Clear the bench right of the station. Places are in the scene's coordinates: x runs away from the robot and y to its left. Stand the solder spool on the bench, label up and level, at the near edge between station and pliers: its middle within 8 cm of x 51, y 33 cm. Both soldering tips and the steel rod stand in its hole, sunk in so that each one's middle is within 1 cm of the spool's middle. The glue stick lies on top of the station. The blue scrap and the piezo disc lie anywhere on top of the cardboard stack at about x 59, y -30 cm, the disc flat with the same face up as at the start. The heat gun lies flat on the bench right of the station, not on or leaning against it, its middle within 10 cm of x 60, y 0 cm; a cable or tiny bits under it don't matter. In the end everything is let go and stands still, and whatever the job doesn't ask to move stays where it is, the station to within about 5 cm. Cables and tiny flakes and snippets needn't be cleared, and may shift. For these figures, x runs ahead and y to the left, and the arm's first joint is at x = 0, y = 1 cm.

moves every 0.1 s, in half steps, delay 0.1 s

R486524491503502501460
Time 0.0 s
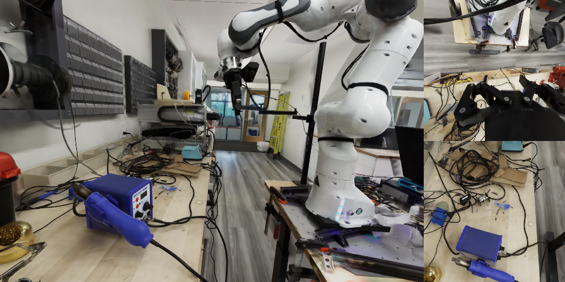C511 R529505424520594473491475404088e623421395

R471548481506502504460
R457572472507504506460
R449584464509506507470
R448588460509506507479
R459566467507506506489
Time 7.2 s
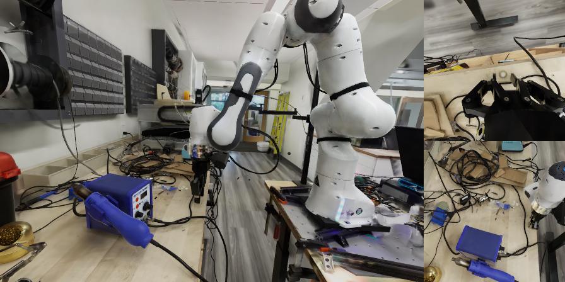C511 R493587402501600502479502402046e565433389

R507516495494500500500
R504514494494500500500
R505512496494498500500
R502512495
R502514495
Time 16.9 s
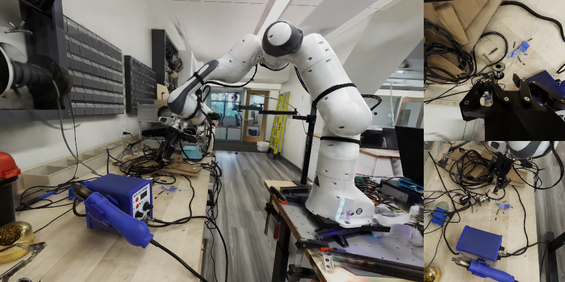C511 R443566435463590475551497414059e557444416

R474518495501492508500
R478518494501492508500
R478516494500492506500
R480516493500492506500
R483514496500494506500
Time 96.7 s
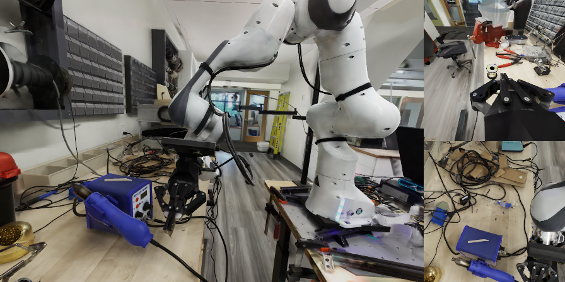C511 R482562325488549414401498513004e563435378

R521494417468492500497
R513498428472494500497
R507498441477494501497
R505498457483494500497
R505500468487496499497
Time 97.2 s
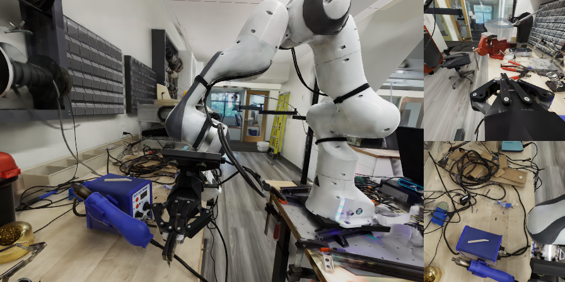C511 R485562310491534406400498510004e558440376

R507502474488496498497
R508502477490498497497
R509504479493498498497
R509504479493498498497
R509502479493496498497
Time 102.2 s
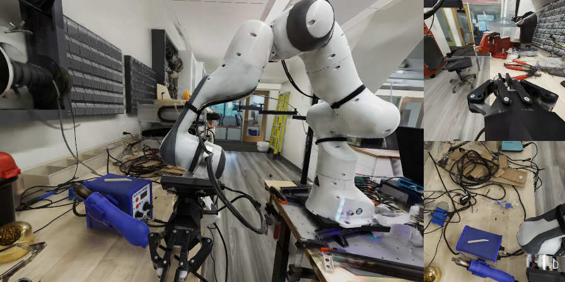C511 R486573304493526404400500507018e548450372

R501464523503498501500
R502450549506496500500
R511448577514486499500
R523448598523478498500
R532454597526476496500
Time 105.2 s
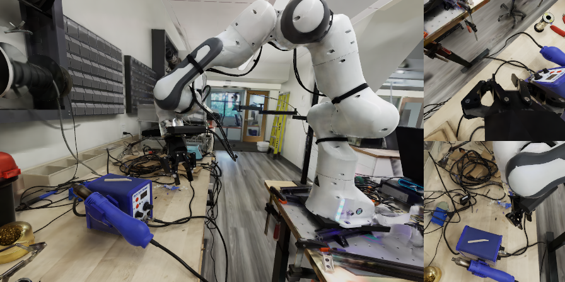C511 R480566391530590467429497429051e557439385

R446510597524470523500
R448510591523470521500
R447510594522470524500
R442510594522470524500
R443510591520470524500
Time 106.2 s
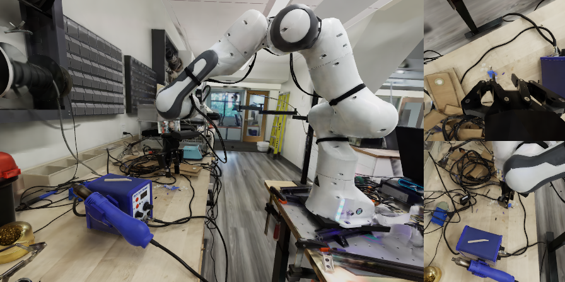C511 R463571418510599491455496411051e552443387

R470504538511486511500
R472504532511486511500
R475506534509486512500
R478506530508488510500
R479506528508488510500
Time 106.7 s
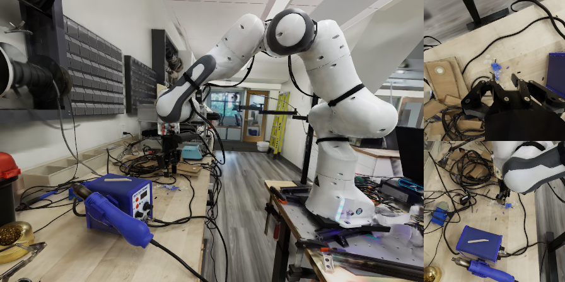C511 R460573423505600495461498408051e550445388

R480506525506490510500
R479504523506490510500
R480504521506490509500
R484500515505492507500
R487496510505494507500
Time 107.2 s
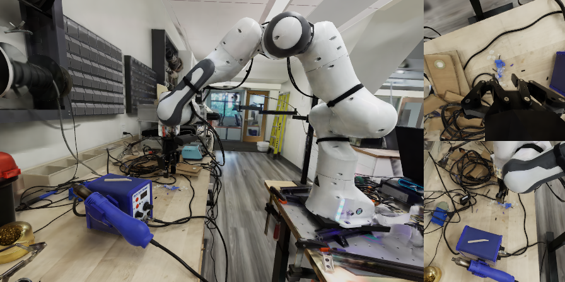C511 R458575427502600497465498406051e549446389

R485494506505496507500
R487492505504496505500
R489492504504496505500
R491494506
R495494504
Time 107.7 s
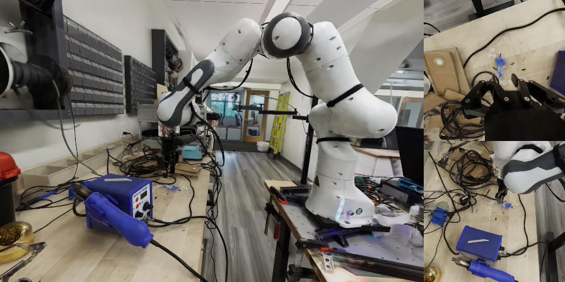C511 R457575428500600498466499406051e549446389

R499496503
hold
hold
hold
hold
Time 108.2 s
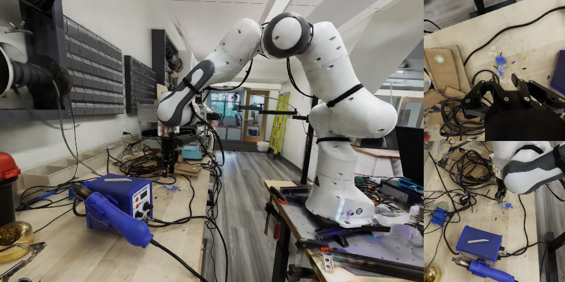C511 R456575428500600500468499405051e549446389

hold
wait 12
R509516496
R517530493500498500500
R520544492
R520552492498496501500
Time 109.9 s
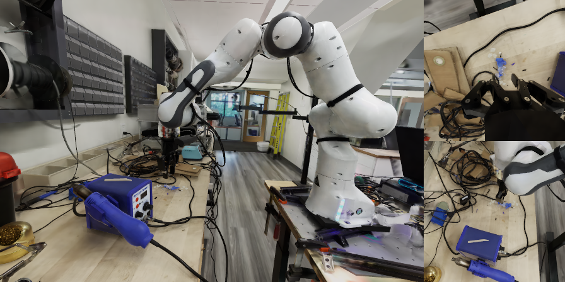C511 R458576427500600499468499405051e549446389

R519554495499494503500
R514554499499494503500
R509546501499494503500
R501544504
R493540505
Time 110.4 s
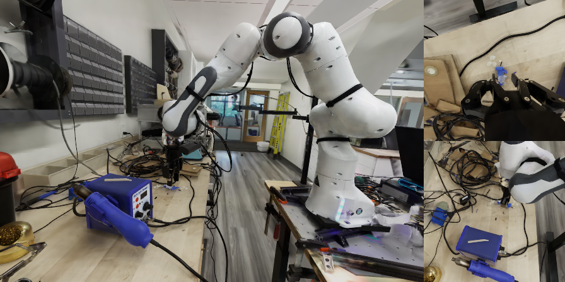C511 R463583425501600499469500405051e549447389

R490536506
R488534507
R486534508
R485534506
R485532506
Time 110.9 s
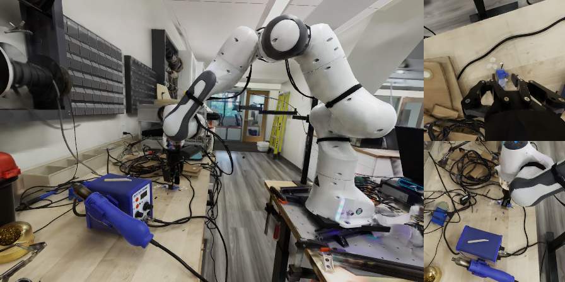C511 R463587425502600499470500405051e547448389

R485530506
R483528507
R483524507
R483522507
R481520507
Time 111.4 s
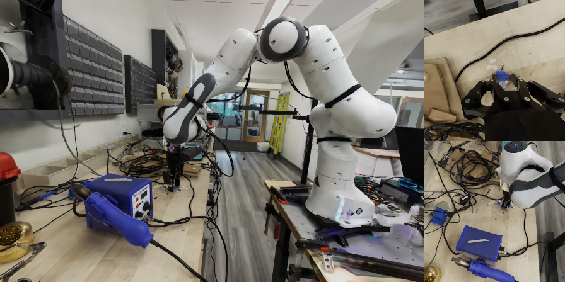C511 R464589425502600499470500405051e546449389

R481518507
R482518509
R482518509
R484516508500498504460
R485512506501500502460
R500500500
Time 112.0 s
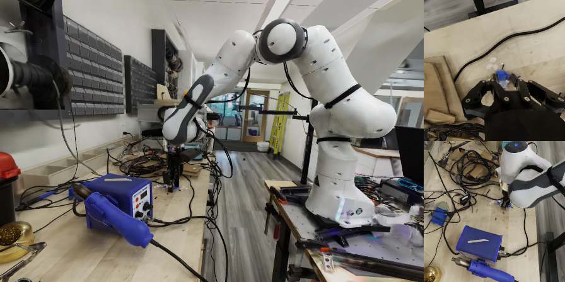C511 R463590426500600499470499405044e546450389

R500500500500500500510
R499500498500500500511
R500500500500500500511
R500500500500500500505
hold
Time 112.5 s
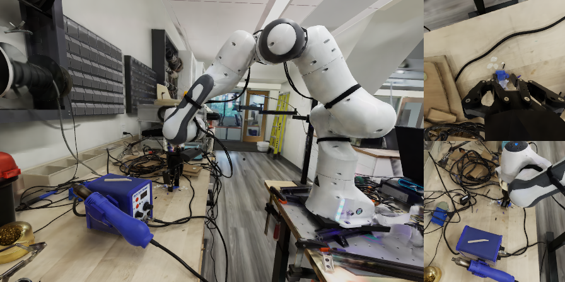C511 R463590426500600499470499405048e546450390

hold
R496500500500500500460
R492498501502500499460
R490498502502500499460
R490500502502500499463
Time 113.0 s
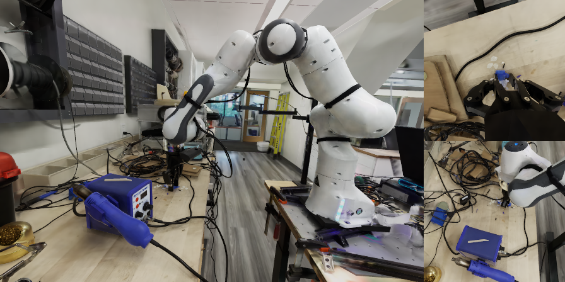C511 R462590426500600499470499405037e546450390

R494502502502500499463
R496502501501500497463
hold
hold
hold
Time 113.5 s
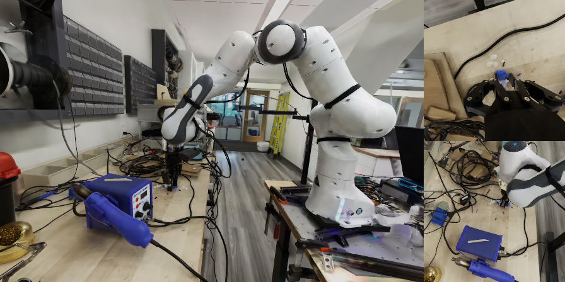C511 R461590426499600499470499405038e545450390

hold
hold
R504500500
R504500500
R504500500
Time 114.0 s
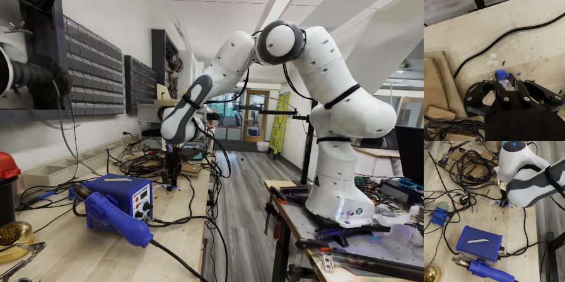C511 R461590426499600499470499404038e545451390

R504500500
R504500500
R504500500
R504500500
R504500500
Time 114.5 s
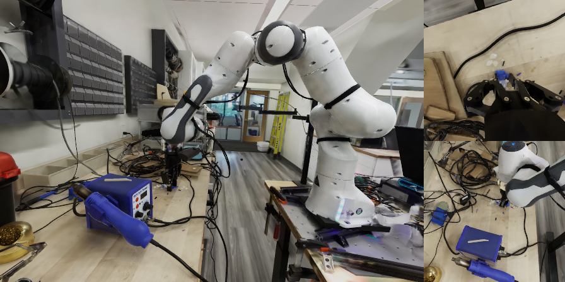C511 R461590426500600499470499405037e545451390

R504500500
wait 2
R504496500
R508490499
R516488496
R522488491
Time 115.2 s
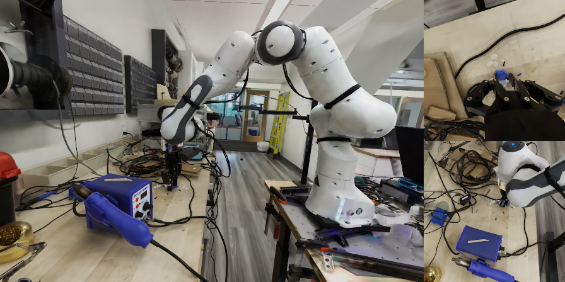C511 R461590427501600500470500405037e545451389

R534484487
R547482482
R550458491
R548432501
R536410537500498506490
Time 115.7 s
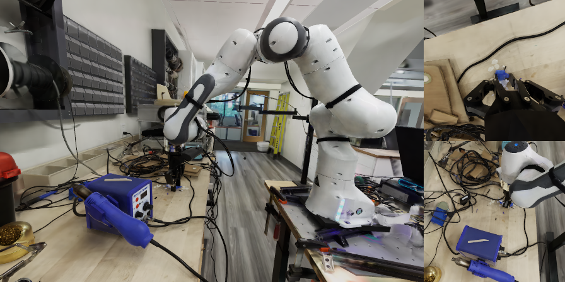C511 R466589426503600500470501405037e547449389

R529394568498496507490
R523406586496496506490
R518424590495494504490
R512442590495492504490
R504462559495492504490
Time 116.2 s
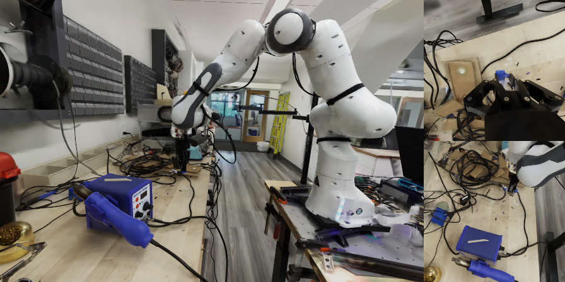C511 R470576441502600502470502405037e553442392

R495472558495492504490
R488476563495490504490
R483478578497490503490
R482482563497492503490
R479494568497492503490
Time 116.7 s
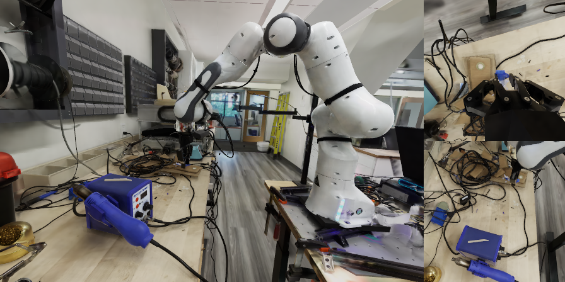C511 R471572454502600501471501404037e554442398

R479504566497492503490
R476508565497492503490
R477510561497492503490
R476508544495492504490
R475512529496492506490
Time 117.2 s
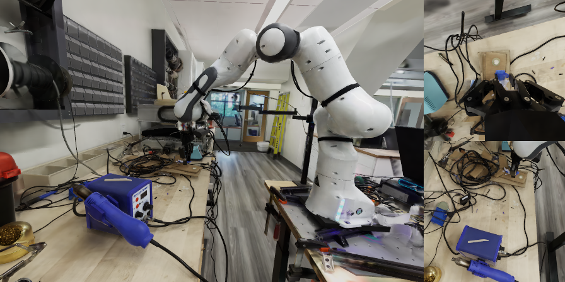C511 R471572466503600502473503404037e551446402

R473514519494494507490
R475514512494494507490
R474514510494494507490
R476514509492494507490
R476514509492496507490
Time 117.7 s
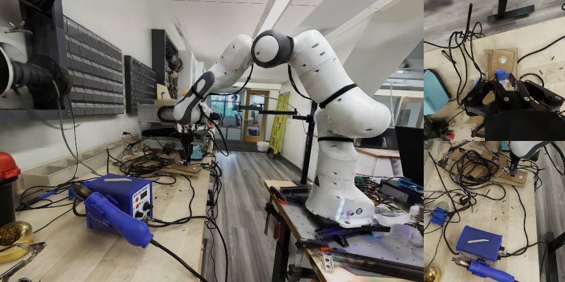C511 R471575470504600503474504403037e549449405

R476512509493496509490
R475510508493496509490
R475504503493496509490
R474500499493496509490
R475498497493496509490
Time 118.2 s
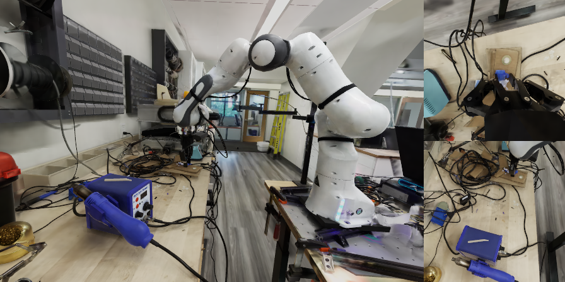C511 R471578472505600503475504403037e547451406

R477496496493496509490
R477496496493496509490
R482496498495498509490
R489498500496498506490
R494500500
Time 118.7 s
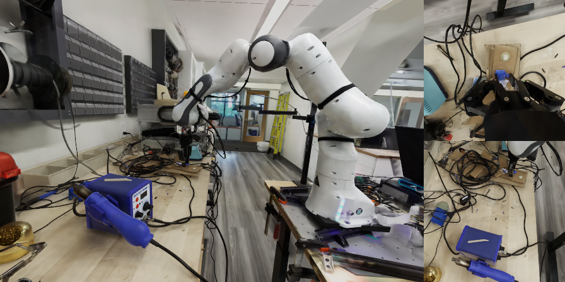C511 R468578472501600500476500403037e547451407

hold
hold
hold
hold
hold
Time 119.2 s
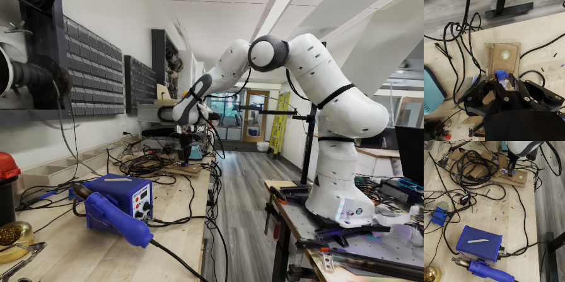C511 R468578472500600499477499403037e547451408

hold
R501500502502500499514
R501500502502500499513
R501500502502500499513
R501500502502500499507
R494482496502508499500
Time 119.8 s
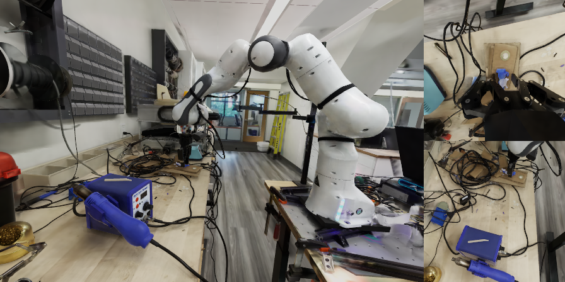C511 R468578472500600499477499403050e547451408

R488464492502514499500
R481458484502530499500
R478456476499542498500
R479462469499552496500
R478466466497556497500
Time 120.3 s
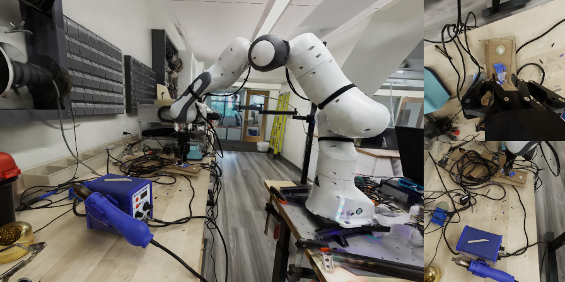C511 R464574471499600501464500407050e547451406

R478472466497560497500
R478478466497560497500
R477484468497560497467
R475490469497560497467
R474494472496560495469
